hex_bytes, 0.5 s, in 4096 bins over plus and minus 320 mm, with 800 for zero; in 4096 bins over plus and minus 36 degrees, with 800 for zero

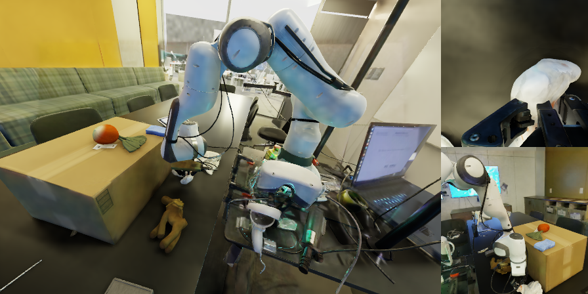R -107 600 595, -1 100 0, -100 -1 -5, 9. Camera 625, 8 52 85, 99 -15 0

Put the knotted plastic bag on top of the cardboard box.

7FF8026C17F68077F3FFE
